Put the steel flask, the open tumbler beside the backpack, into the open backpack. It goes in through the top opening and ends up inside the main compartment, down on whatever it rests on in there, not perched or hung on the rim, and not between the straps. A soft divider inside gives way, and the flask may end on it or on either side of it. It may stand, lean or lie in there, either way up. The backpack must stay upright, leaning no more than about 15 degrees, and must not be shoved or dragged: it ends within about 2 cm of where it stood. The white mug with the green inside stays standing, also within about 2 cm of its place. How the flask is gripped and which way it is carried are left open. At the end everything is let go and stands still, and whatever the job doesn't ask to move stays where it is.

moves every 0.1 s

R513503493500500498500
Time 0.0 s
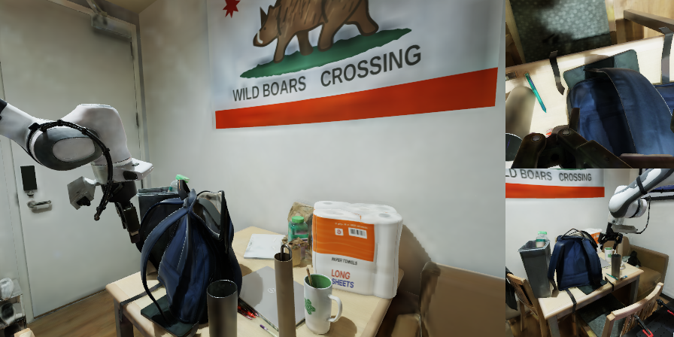C506 R418566409504598522439486578089e345466305

R526506487500500496500
R532508484500500496500
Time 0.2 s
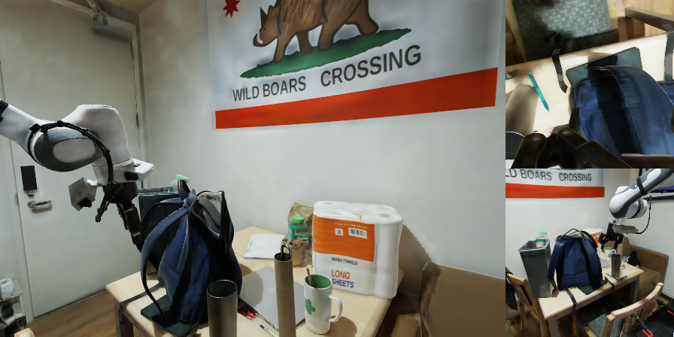C506 R420567408506597522439486578089e345466306

R539510481500500494500
R543512480499499494500
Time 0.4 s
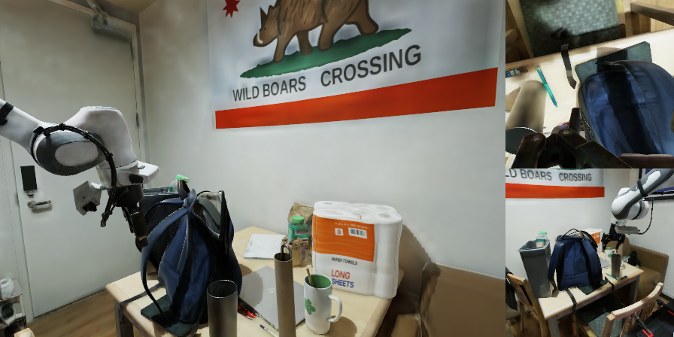C506 R426568405508597522440487579089e346466306

R542512481499499493500
R544513482499498493500
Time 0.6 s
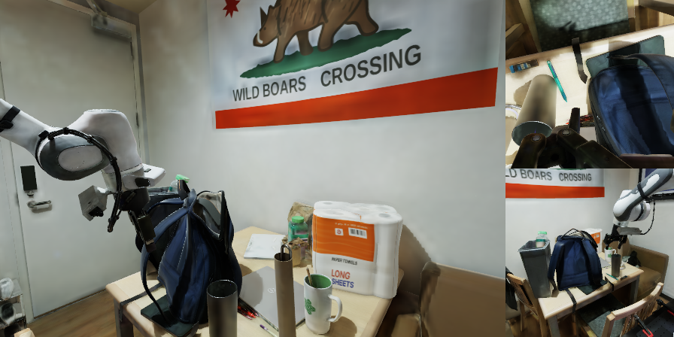C506 R432570402511597522439489579089e348466307

R545515484499498493500
R543514486499498494500
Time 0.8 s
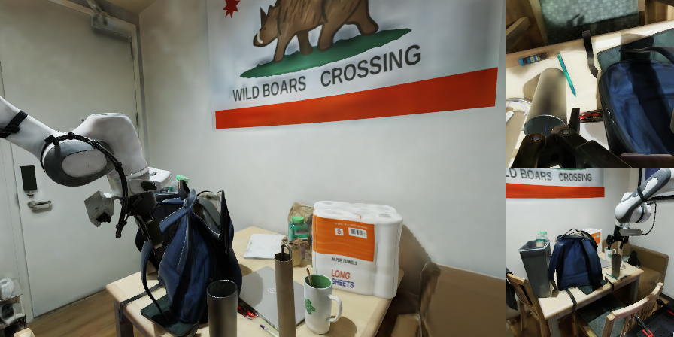C506 R438572400514597522439491579089e350466309

R545516487499499494500
R547517489499499494500
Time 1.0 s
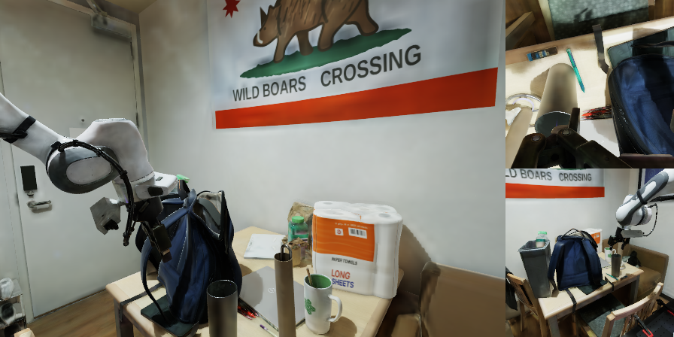C506 R443575398516596522439492579089e352466311

R546516492499498494500
R548517494499498494500
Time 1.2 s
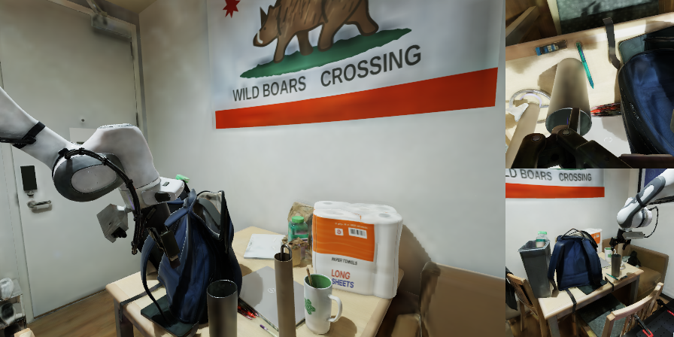C506 R449578396519596522439494579089e355466313

R549517497499498494500
R548516498499498494500
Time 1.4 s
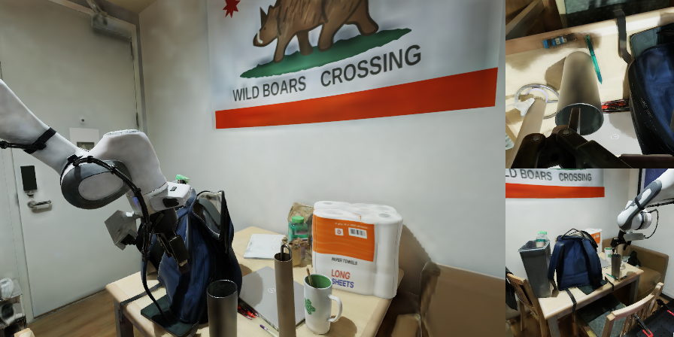C506 R455580395521595522439495579089e359467316

R537512500499499496500
R533510502499499496500
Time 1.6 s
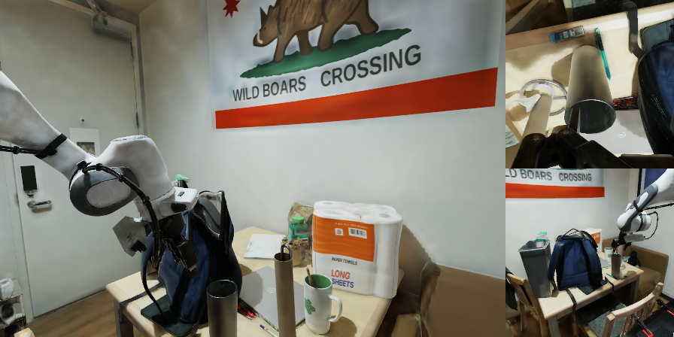C506 R460583394523595522439496579089e362468318

R529508503499499497500
R527507503499498497500
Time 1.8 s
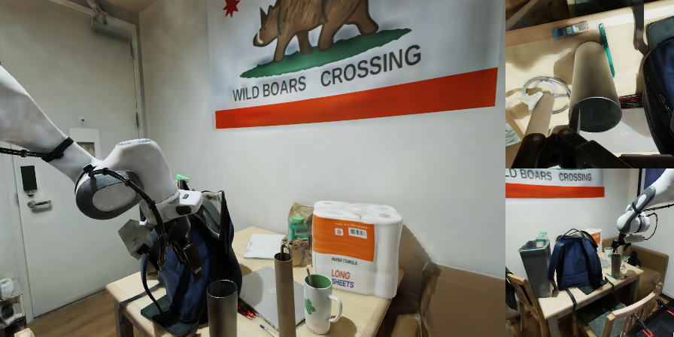C506 R463584394524595522439497579089e364468320

R525506502499498497500
R523505502499498497500
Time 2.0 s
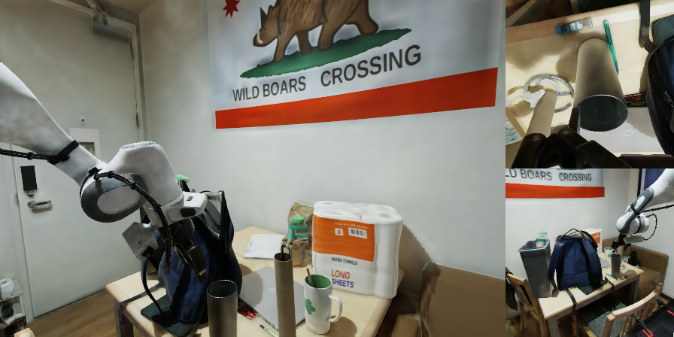C506 R465586394525595521439498579089e366469321

R521504502
R519503502
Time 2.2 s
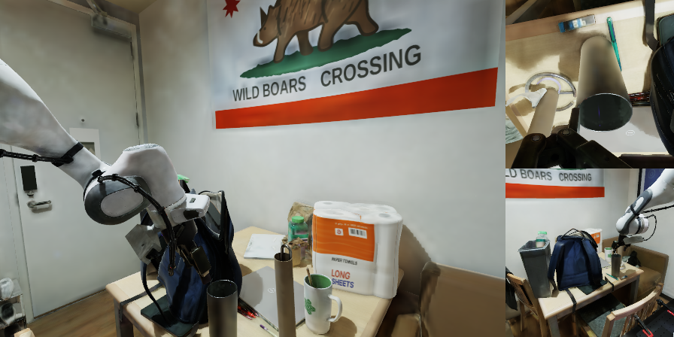C506 R467587394525594521439499579089e367469322

R518502502
R518502502
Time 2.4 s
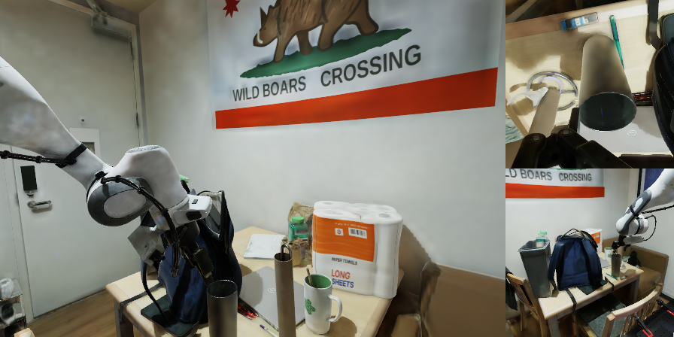C506 R468587394525594521438499579089e368470323

R517502502500499498500
R514500502
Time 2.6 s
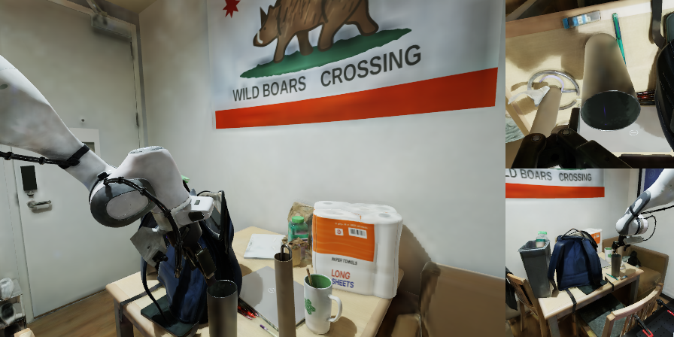C506 R469588394526594521438500579089e369470324

R511499503
R509498502
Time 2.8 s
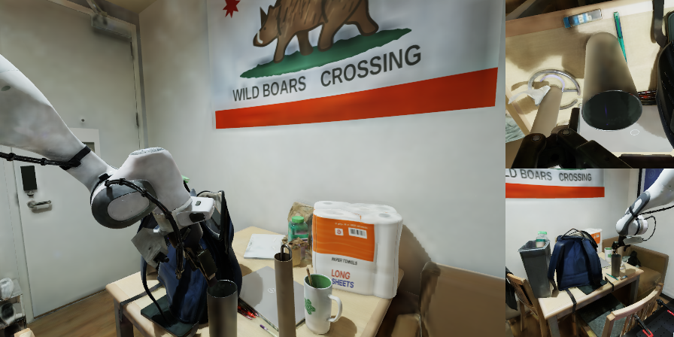C506 R470588394526594521439500579089e370470324

R508497502
R508497502
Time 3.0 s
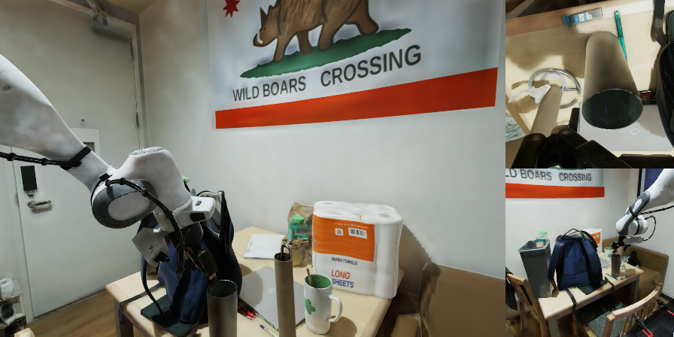C506 R471588394527594521438500579089e370470324

R507498502
R505499502
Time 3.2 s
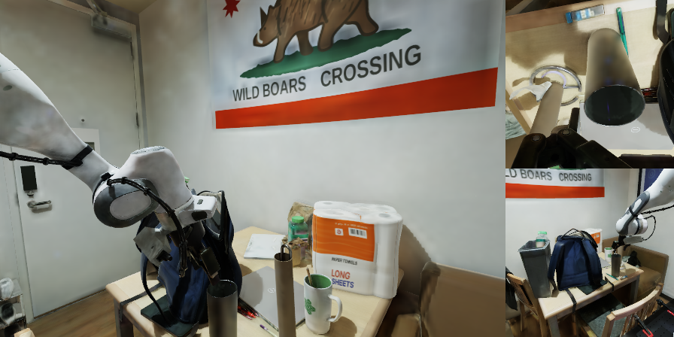C506 R472587394527594521438500578089e370471324

R502500501
hold
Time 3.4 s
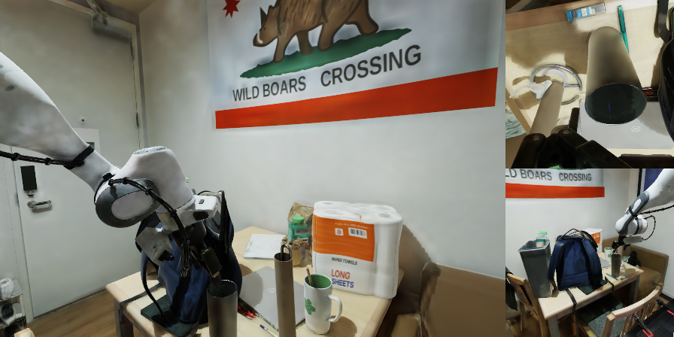C506 R472588395527594521438500578089e371471325

hold
hold
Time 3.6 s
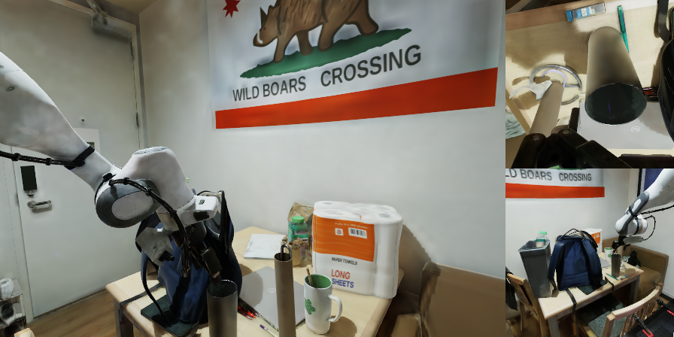C506 R472588395527594521438500578089e371471325

hold
R500512500
R501524500
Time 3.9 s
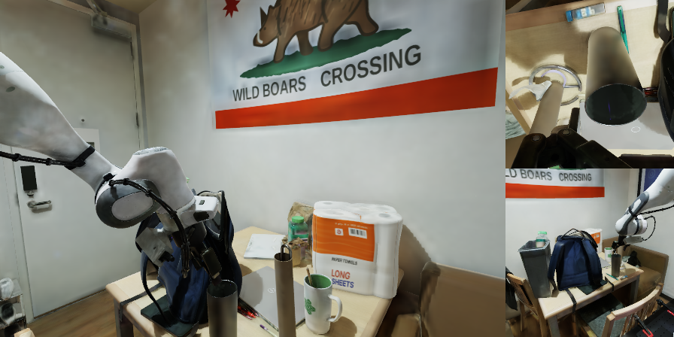C506 R472588395527594521438500578089e371471325

R504535501
R505542502
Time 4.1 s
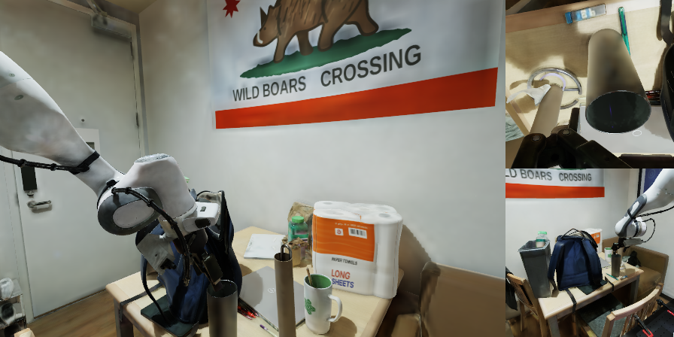C506 R473593395527594521438500578089e374472327

R504533502
R508526506
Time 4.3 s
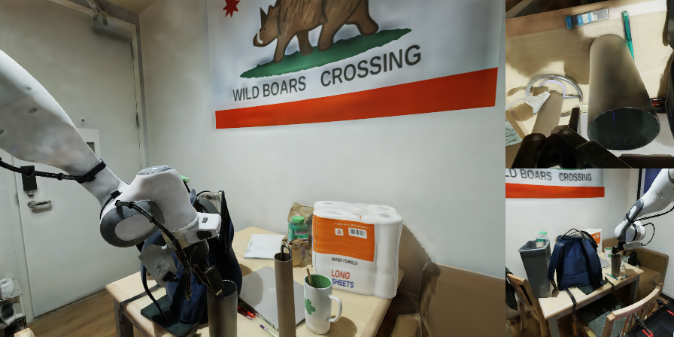C506 R474599394527594521438500578089e377474330

R511518510
R513514513
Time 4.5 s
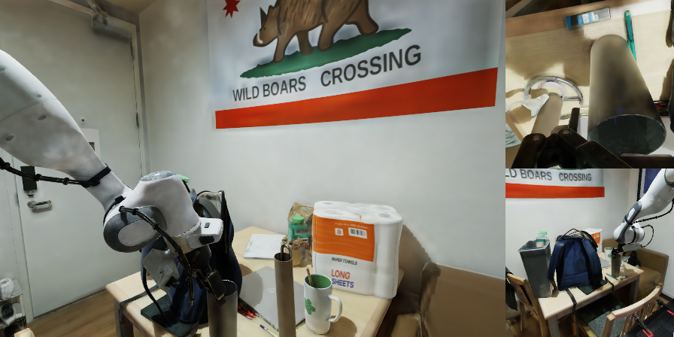C506 R475602395527594520438501578088e379476332

R512511512
R512509511
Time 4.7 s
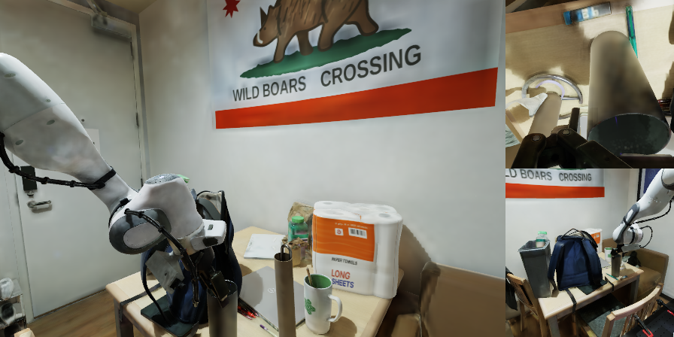C506 R477603397527594520438501578088e381477333

R511506510
R510504510
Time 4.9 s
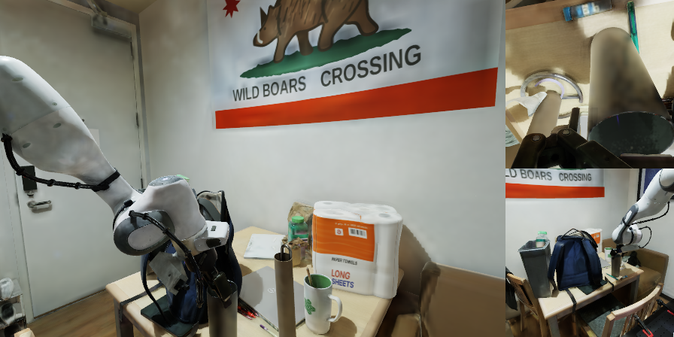C506 R478604398527594520438501578088e382478335

R509504509
R508504509
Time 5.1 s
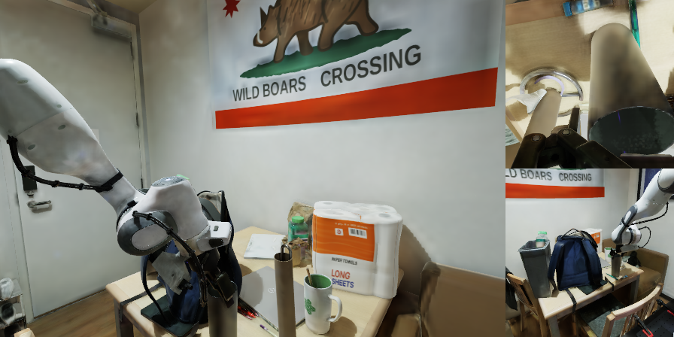C506 R479605399527594521438501578088e383479335

R508504509
R506503508
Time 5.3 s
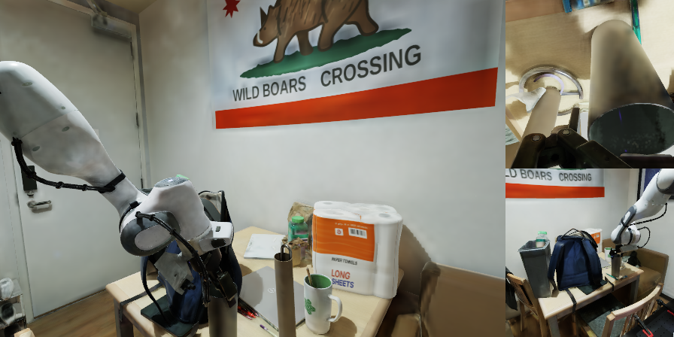C506 R481605399527594521438501578088e384479336

R504502506
R502501504
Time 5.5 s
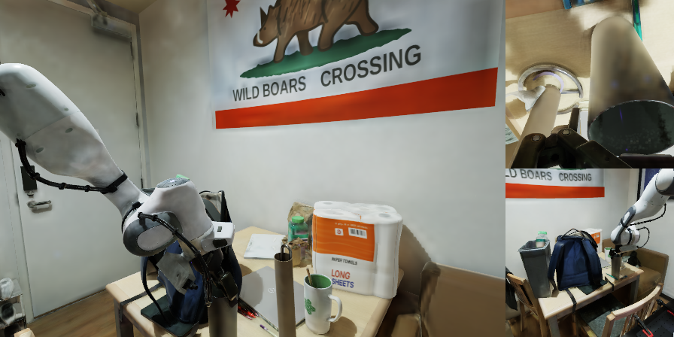C506 R481606400528594521438501578088e384480337

R500501503
R499500502
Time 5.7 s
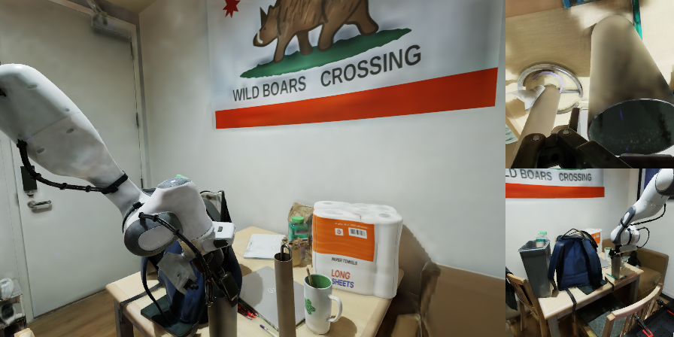C506 R482606400527594521438501578088e385480337

hold
hold
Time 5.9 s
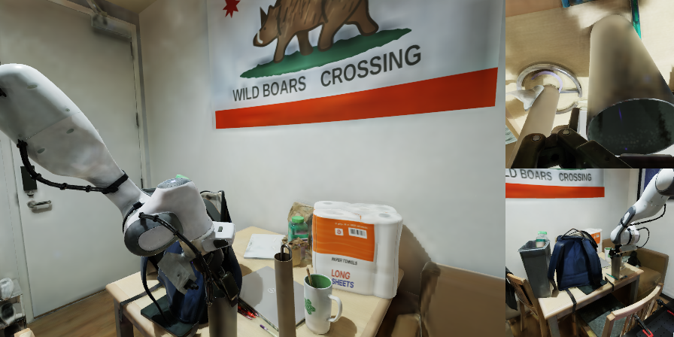C506 R482606401527594521438500578088e385480337

hold
hold
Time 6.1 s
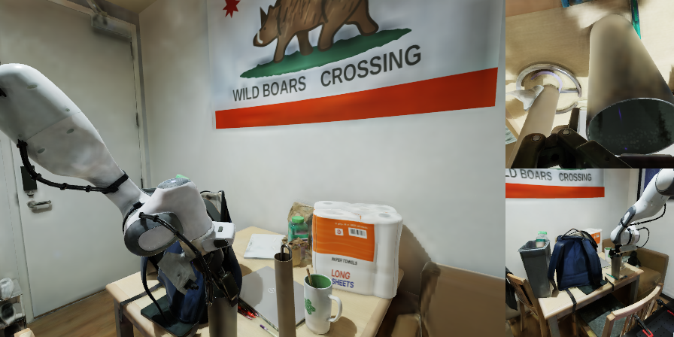C506 R481606401527594521438500578088e385480336

hold
R499500500500500500460
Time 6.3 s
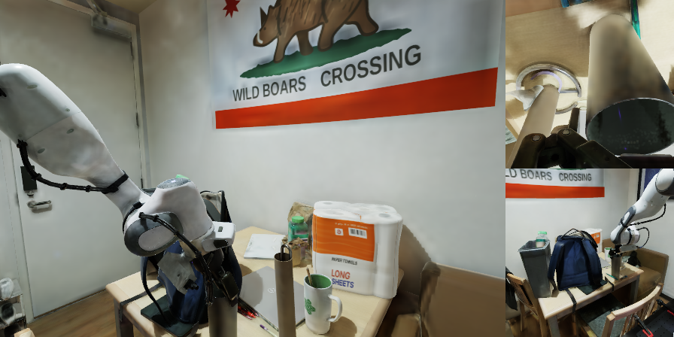C506 R481606401527594521438500578087e385480336

R500500500500500500460
R500500500500500500460
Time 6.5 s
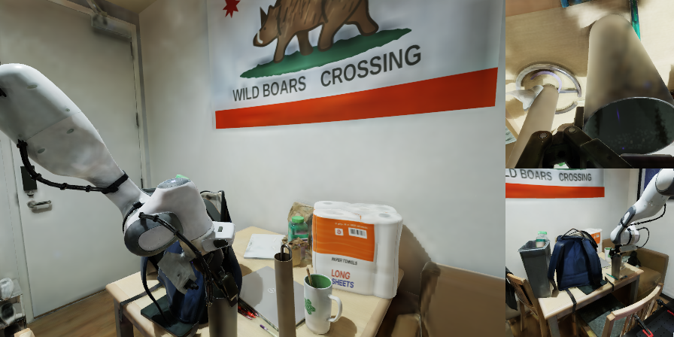C506 R481606401527594521438500578081e385480336

R500500500500500500460
R500489500500500500460
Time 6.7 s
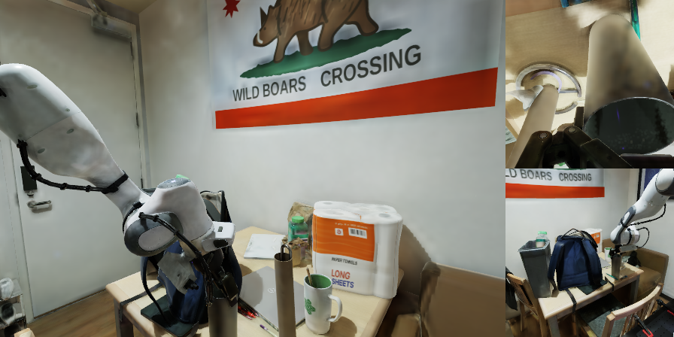C506 R481606401527594521438500578081e385480336

R500477500500500500460
R500458500
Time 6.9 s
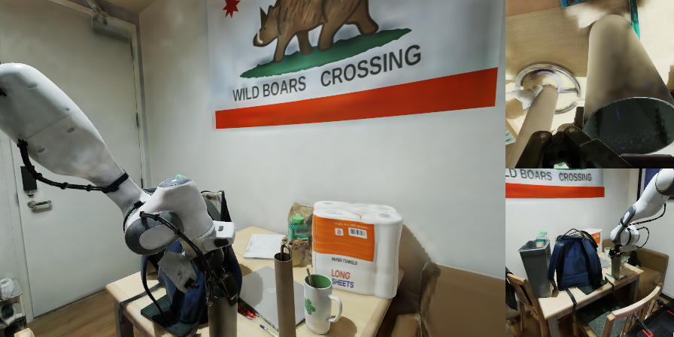C506 R481605401526594521438500578081e384480336

R500439499
R499423497
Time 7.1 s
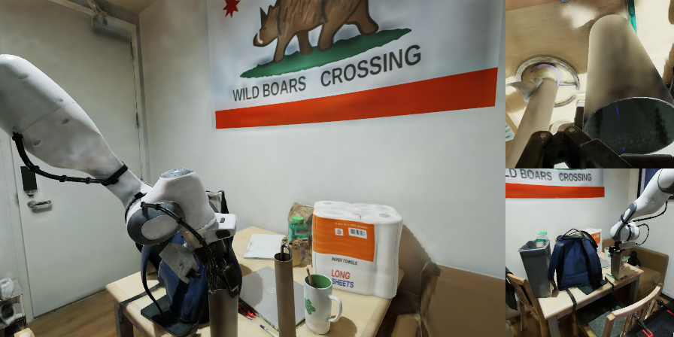C506 R482598402526594522437499578081e382478334

R497414495
R496411494
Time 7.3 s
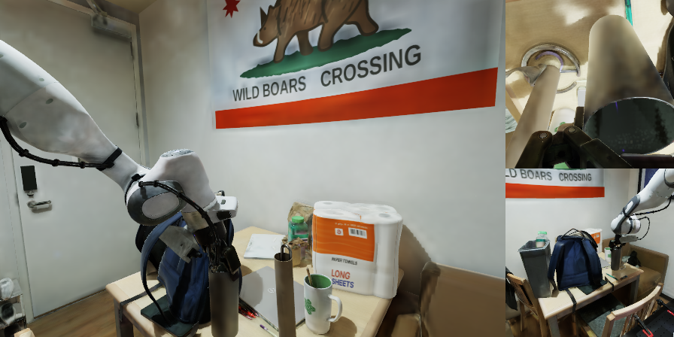C506 R483586402526594523437499577081e378475331

R494413495
R494416497
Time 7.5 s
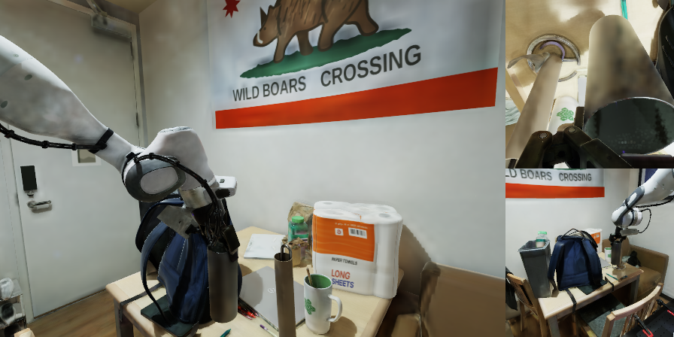C506 R482574402525594523436498577081e373472327

R494418500
R493420505499502499490
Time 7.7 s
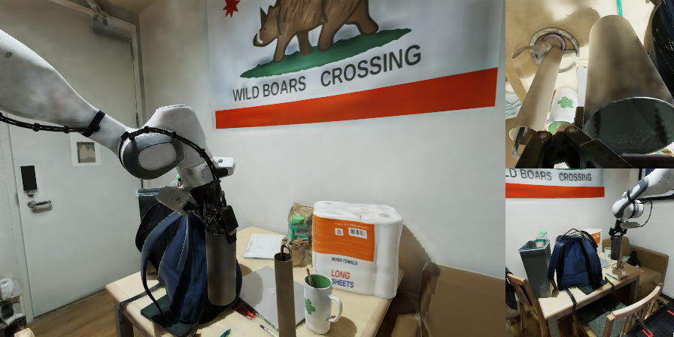C506 R481562403525594523436498577081e370470324

R493421509498503499490
R492423515498503498490
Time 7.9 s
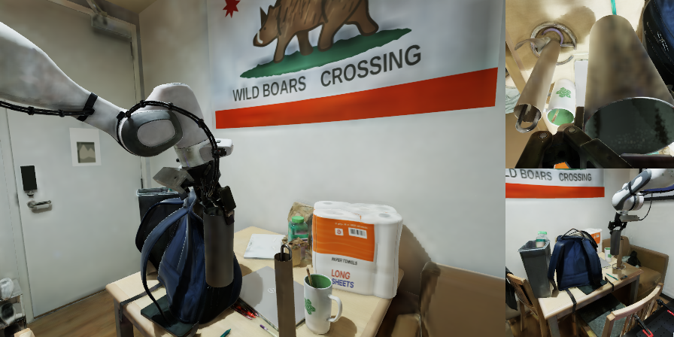C506 R480551405525594523436498577081e367469322

R492425520498503498490
R490428526499503498490
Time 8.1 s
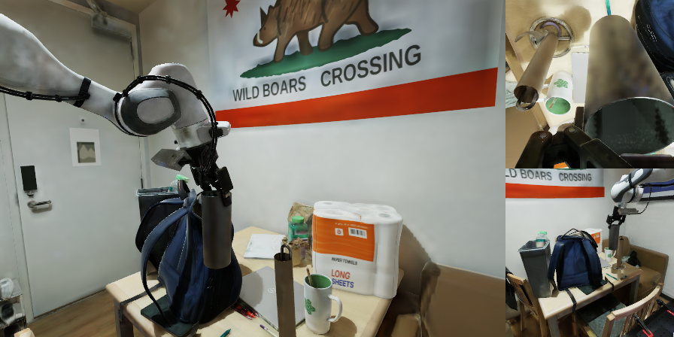C506 R478541409525594523436498577081e366469322

R490430530499503498490
R490432534498503498490
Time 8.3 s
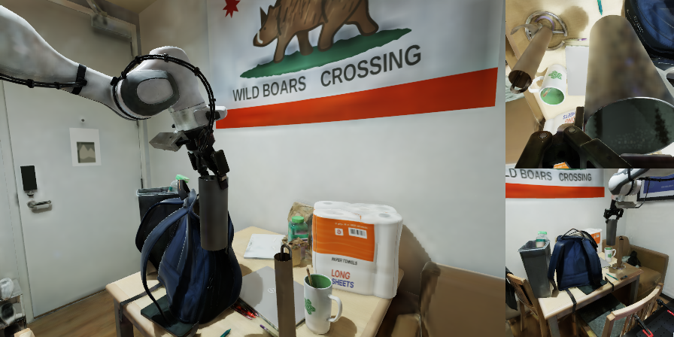C506 R475531414524594524435497576081e365469322

R490434537498503498490
R492436540498503498490
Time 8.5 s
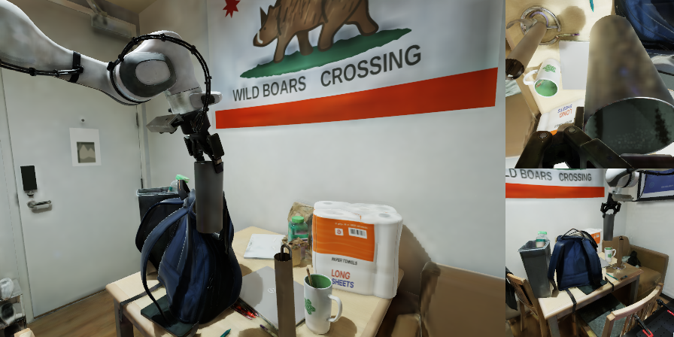C506 R471521419524594524435497576081e365469324

R495438542498503497490
R502456531498504497490
